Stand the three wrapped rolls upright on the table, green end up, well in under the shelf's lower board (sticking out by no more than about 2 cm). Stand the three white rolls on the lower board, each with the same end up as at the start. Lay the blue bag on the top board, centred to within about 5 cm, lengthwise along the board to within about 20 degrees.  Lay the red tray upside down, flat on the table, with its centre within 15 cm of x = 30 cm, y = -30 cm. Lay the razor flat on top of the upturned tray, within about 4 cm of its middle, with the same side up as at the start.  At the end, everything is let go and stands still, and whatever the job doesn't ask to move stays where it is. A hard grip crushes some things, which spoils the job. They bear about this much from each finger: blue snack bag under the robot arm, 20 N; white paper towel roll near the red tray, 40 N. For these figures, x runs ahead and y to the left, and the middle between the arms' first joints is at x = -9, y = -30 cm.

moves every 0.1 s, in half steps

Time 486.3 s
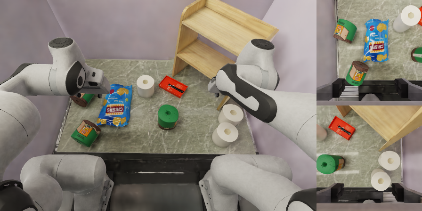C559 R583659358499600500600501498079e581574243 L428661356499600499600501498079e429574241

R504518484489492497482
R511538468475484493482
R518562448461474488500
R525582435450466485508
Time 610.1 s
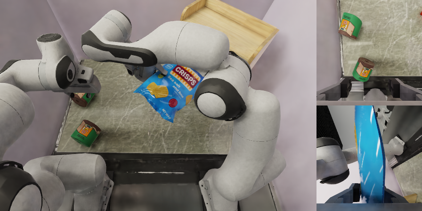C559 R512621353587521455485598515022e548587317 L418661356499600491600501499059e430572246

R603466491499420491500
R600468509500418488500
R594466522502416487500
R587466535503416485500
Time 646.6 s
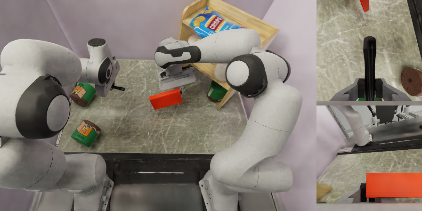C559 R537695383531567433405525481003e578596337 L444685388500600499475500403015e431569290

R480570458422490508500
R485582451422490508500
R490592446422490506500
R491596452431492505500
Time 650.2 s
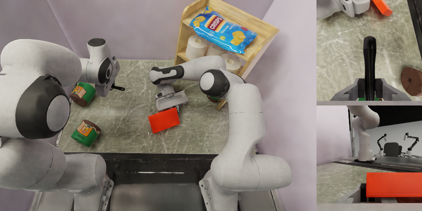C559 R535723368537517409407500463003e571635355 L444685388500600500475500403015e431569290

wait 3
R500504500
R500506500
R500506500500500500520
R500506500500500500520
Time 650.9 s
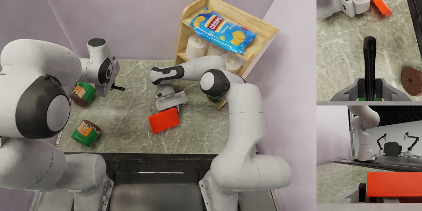C559 R534723368537517409407500463015e571635355 L444685388500600500475500403015e431569290

R500506500500500500516
R500504500
R500504500
R500504500
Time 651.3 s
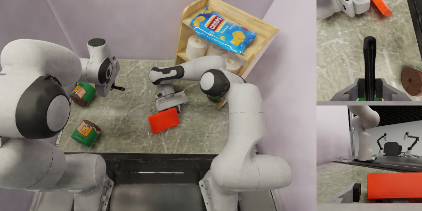C559 R534723368536518409407500463023e571635355 L444685388500600500475500403015e431569290

R496512514509500504500
R490522527518500508500
R486528536527500510500
R485524541530500512500
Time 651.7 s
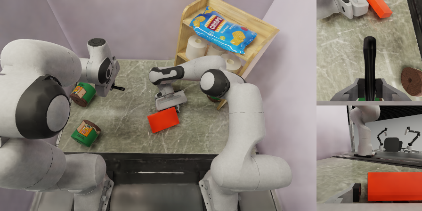C559 R533727371535527411407500463023e571634355 L444685388500600500475500403015e431569290

R485522541533500513500
R486520536533500513500
R490520531532500511500
R491518528532500511500
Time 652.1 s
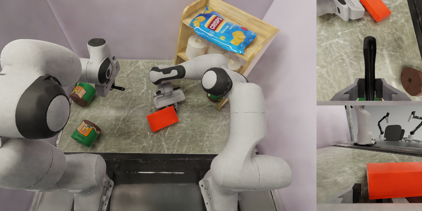C559 R530732377532545417407500464023e572632354 L444685388500600500475500403015e431569290

R492510530523498508500
R490502534514498504500
R487496538505498501500
R481496543
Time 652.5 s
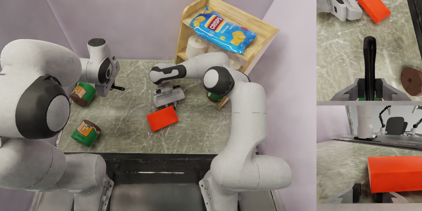C559 R530733381531553421407500463023e572630354 L444685388500600500475500403015e431569290

R478486550
R475476553
R474450554
R473430557
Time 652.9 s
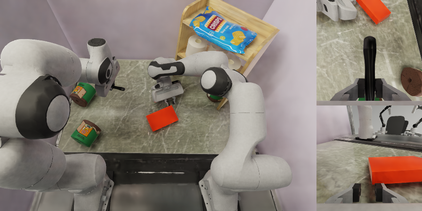C559 R528728388532554422407500462023e570631354 L444685388500600500475500403015e431569290

R477446544
R481466527
R484488512
R488500503495504499500
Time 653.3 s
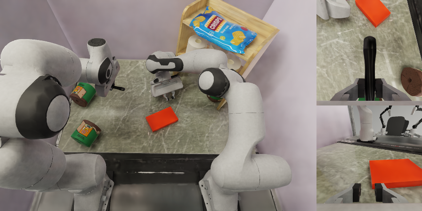C559 R526722392533555423408501462023e567631354 L444685388500600500475500403015e431569290

R488502500495504499500
R489502502495504499500
R489502502496504500500
R489502504
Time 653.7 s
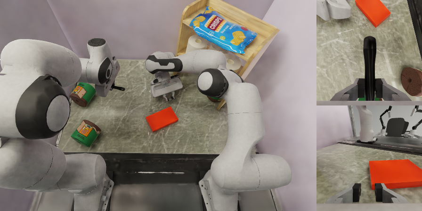C559 R526722392533553422408501461023e567632354 L444685388500600500475500403015e431569290

R493500504
R495498503
R498496501
R500496500
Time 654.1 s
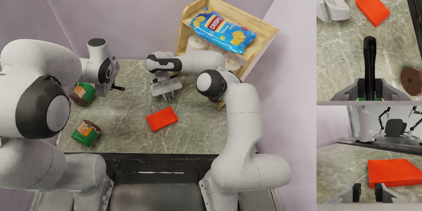C559 R525722393531553421407499463023e566634354 L444685388500600500475500403015e431569290

hold
hold
hold
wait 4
R505488488508514493538
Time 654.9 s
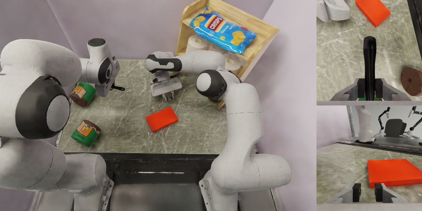C559 R525722392531552421407500464029e567633354 L444685388500600500475500403015e431569290

R509480479516528488538
R515468466526542485525
R525458455533550481500
R535450445536556479500
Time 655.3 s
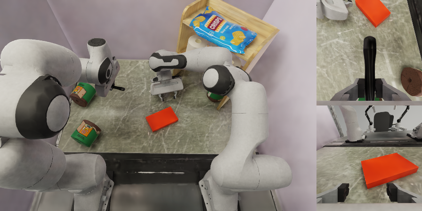C559 R523721391520558421402509481062e571626353 L444685388500600500475500403015e431569290

R537446437536556479500
R539444431537556476500
R537446428537556476500
R538446430539556475500
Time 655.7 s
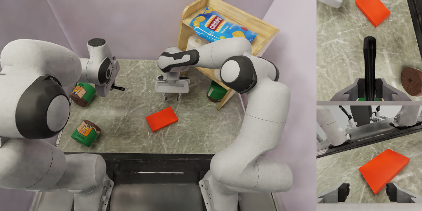C559 R528713385502571430404522519060e580604343 L444685388500600500475500403015e431569290

R539446431539556475500
R543446434539556475500
R545444435539556475500
R550444439539556475500 L535514489500492500500
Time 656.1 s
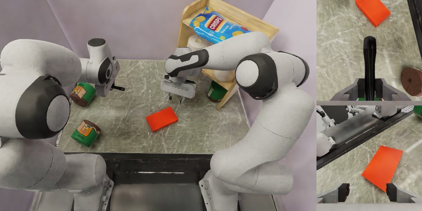C559 R532706379491582444419526552060e582587328 L444685387500600499475500403015e432569290

R553442439541556474500 L570530478500484500500
R559440443541556474500 L610548466500478500500
R565440444541556472500 L636560460500476500500
R570438446540556470500 L645568460500476500500
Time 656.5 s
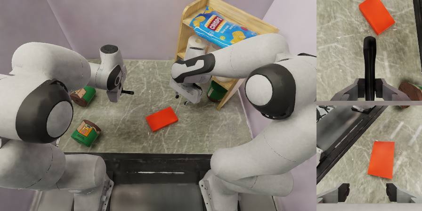C559 R539698375486592463442523578060e579574308 L458690382499600500487500401015e434569291

R574438448540556470500 L646574462499474498500
R577436449537556472500 L644578465498472497500
R580436451534558471500 L643580468498472497500
R585436451532560472500 L643580468498472497500
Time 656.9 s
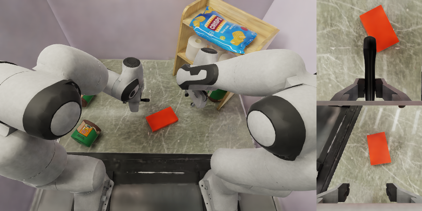C559 R548688370489598481473515595060e572568285 L478699374498600501501501400015e438571296

R586434453529562474500 L645580471497472495500
R589434453525564476500 L651578473497472495500
R589434453522566478500 L653578476495472496500
R588436452514568480500 L645576479495474496500
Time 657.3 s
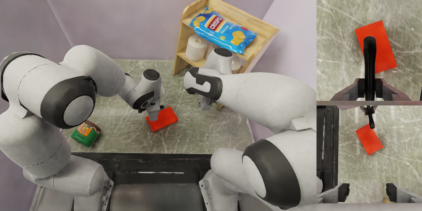C559 R558679366493600494504506600060e566569266 L496707368499600502514502401015e443574304

R587436450509568483500 L635574482495474496500
R585436451506570487500 L593558497496482498500
R582436455504570491500 L555542507496490498500
R582440457502570492500 L524528518
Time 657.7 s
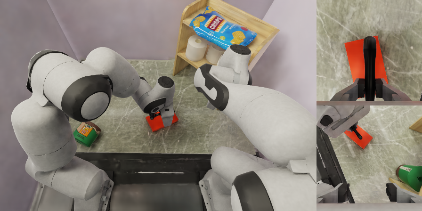C559 R570667361497600499544502590060e559574250 L512714363500600500524500403015e450579312

R582444462500570493500 L509518520
R582448466500570493500 L507514517
R582450471499570494500 L510514513
R581450476498570492500 L512514509
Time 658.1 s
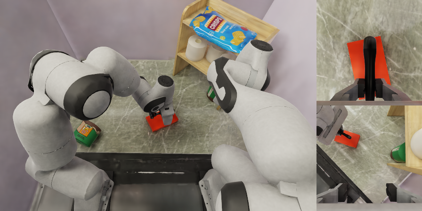C559 R582659357496600501574502567060e553578244 L512714365500600500525500403015e451580313

R581448481498570492500 L510514506
R583448487495570491500 L506510503
R585448488495570491500 L503506501
R587450491492570491500
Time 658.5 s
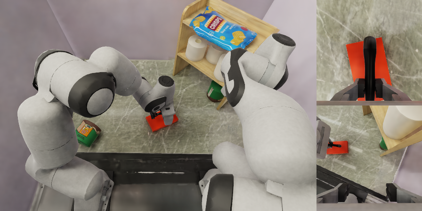C559 R592651357495600503594504534060e548580246 L513716365500600499525499403015e451582315

R590452492492570491500 L499496498
R589452495490570490500 L499494498
R589454495490570490500 L499494498
R581460497489564493500 L497494499
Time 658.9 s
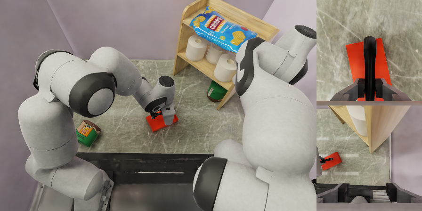C559 R603643356496600505600504497060e544580251 L513716365500600499525499403015e452582315

R576468500489558493500 L497494499
R556482500487536494500 L497494499
R538496501487518494500 L497494499
R523504500487506494500 L497494499
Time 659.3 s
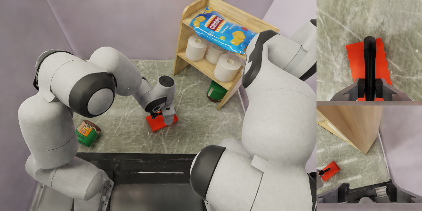C559 R610639357497600506597504477060e543579255 L513716366500600499525499403015e452582315

R518508499487502494500 L497494499
R517508497487500494500 L496496498
R517508497487498494500 L496498498
R513506499490498494500 L495500496
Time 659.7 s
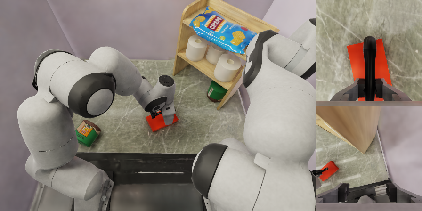C559 R611640356498600503597502476060e544578256 L513716366501600500525500403015e451582315

R508506502494498497500 L495502496
R504504502 L495502496
L496500498
hold
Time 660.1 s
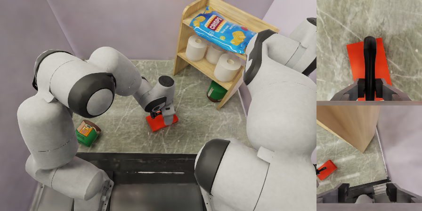C559 R612641357499600500597501477060e545577257 L513716365500600500525500403015e452582315

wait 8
L500524500
L500546500
L502564499
L506578499
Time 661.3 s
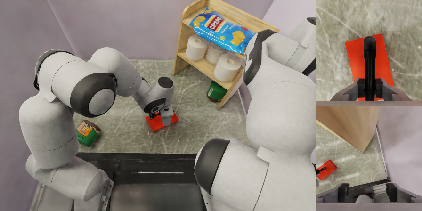C559 R612640357499600500597501477060e545577257 L511719365499600500523500403015e452582316

L512574500
L514564501500494496500
L517550506501494497500
L519542510501494497500
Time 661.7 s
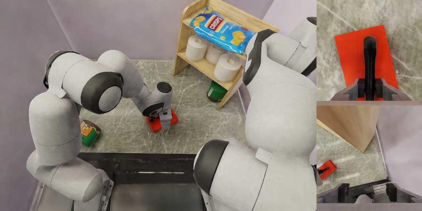C559 R612640357500600500597500477060e544578257 L510726364499600499523499403015e455586319

L519532510502494496500
L519526510502494496500
L518522508502494496500
L517518509501496497500
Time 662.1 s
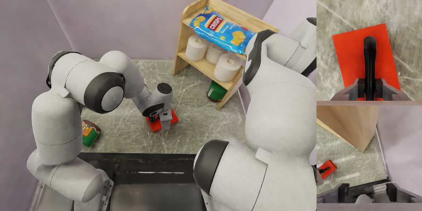C559 R612640356499600500597501477060e544578257 L511727364499600499523500403015e456587320

L518518508501496497500
L517518509501496497500
L516518507
L512516505
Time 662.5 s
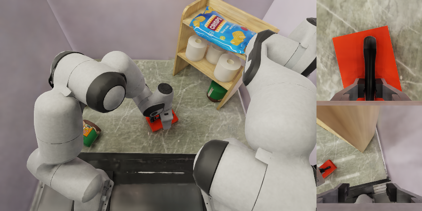C559 R612640356500600500597500477060e544578257 L512729365499600500524500403015e457588322

L508510502
hold
L500496500
L497494499
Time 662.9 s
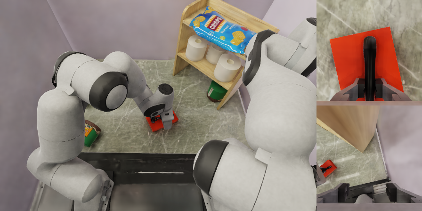C559 R612640356500600500597500477060e544578257 L513730365500600500525500403015e457590323

L496494498
L496494498
L496494498
L496494498
L496494498
L496494498
L496494498
L496494498500500500524
L496496498500500500524
L496496498500500500516
L495498496
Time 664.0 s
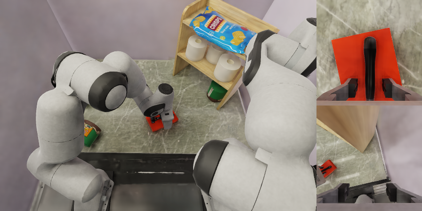C559 R612640356500600500597500476060e544578257 L513730365500600500524500403039e457589322

L498500497
hold
L500480500
L500456500
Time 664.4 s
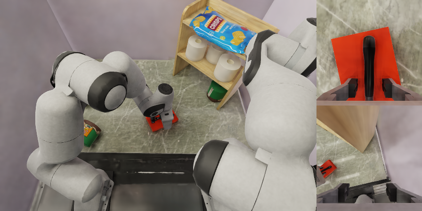C559 R612640356500600500597500476060e544578257 L513729365500600500524500403039e456588321

L500422500
L497394499
L495382499
L492380498
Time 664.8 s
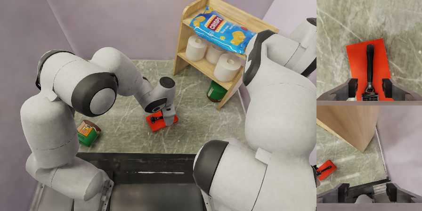C559 R612640356500600500597500476060e544578257 L514715366500600501526501403039e452582315

L490416494
L492454493
L495486491
L499504494494502497500
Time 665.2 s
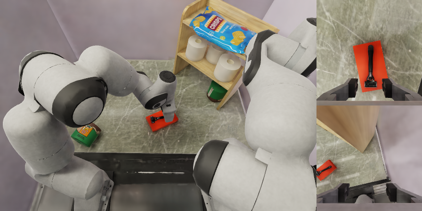C559 R612640356500600500597500476060e544578257 L513706365499600503526503403039e448577307

L501508497494502497500
L503506501494502497500
L504506502
L505506501
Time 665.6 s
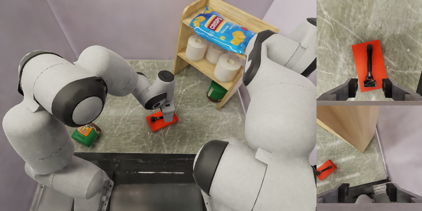C559 R612640356500600500597501477060e544578257 L512706365500600501525501403039e448577308

L505506501
L505506501
L505504501
L505502504
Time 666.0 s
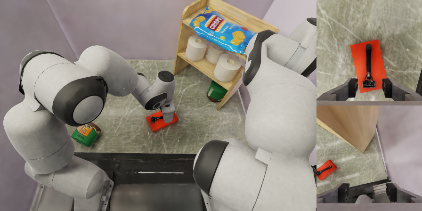C559 R612640356499600500597501477060e544578257 L512707365500600500525500403039e448577308

L505500504
L503498505
hold
hold
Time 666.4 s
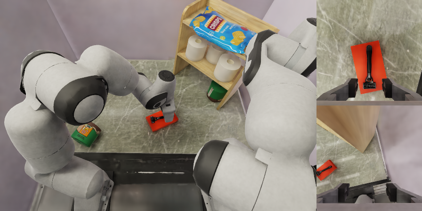C559 R612640356499600500597501477060e544578257 L513707365501600500525500403039e448577309

hold
hold
hold
L465502516495492507522
L432504535489484513522
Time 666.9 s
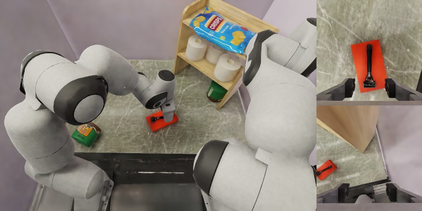C559 R612640356499600500597501477060e544578257 L511707366499600498526498404054e448577309

L396506556483476519512
L376506569481470523500
L370508575477468525500
L372510574477468525500
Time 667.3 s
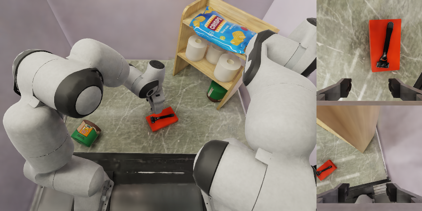C559 R612640356499600500597501477060e544578257 L494708374489599488539493408059e445578311

L376514574477468525500
L378516573477468525500
L379516575477468525500
L377516576477468527500
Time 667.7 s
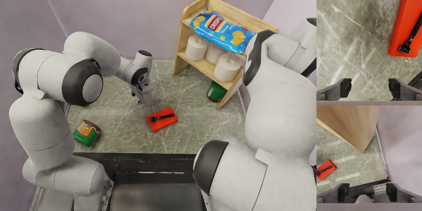C559 R612640356499600500597501477060e544578257 L472709385480593470557486419059e441582320

L375514579478468529500
L373514580479468531500
L372516583480468533500
L371516584481468534500
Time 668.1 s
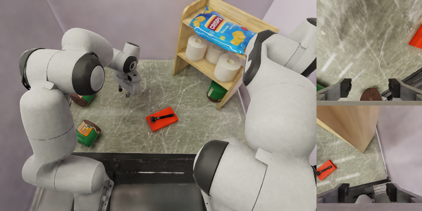C559 R612640356499600500597501477060e544578257 L453710394476585454571483431059e438589329

L369516585482468536500
L368516588480468537500
L368516588481468539500
L367516590479468540500
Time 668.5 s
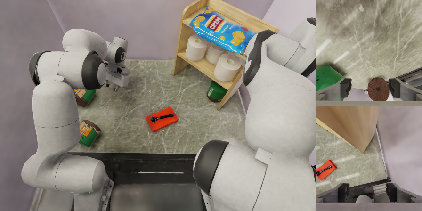C559 R612640356499600500597501477060e544578257 L433711404474575439583484446059e435601340

L367516590479468540500
L369516592480468542500
L375516588482470541500
L389514583484474537500
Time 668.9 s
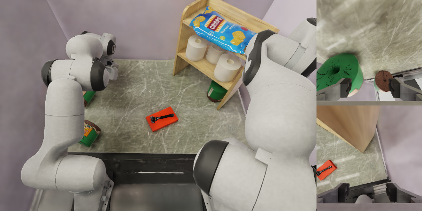C559 R612640356499600500597501477060e544578257 L414712414476562425592489462059e431620351

L422512566490482531500
L456510548498492524500
L482506533502498520500
L494494522503502517500
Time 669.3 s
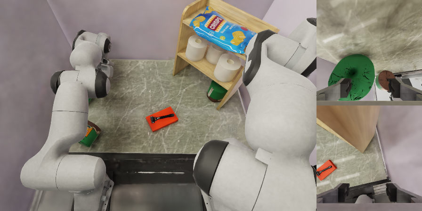C559 R612640356499600500597501477060e544578257 L407715419478558421595492468059e427638356

L496486516505502516500
L494482513505502516500
L493484511505502516500
L495488507502502515500
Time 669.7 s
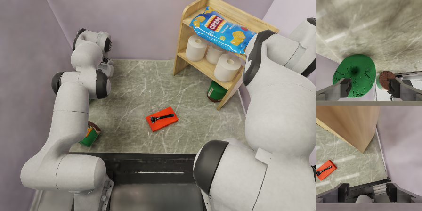C559 R612640356499600500597501477060e544578257 L406714421476558422595496468059e428639356

L498492504502502511500
L498498501500500507500
hold
L496504498
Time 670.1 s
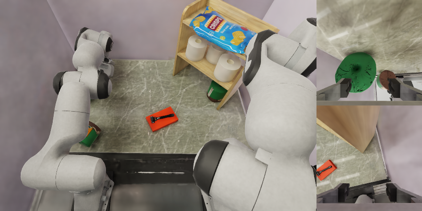C559 R612640356499600500597501477060e544578257 L407713421473557422594500467059e429639356

L497504499
L497504499
hold
hold
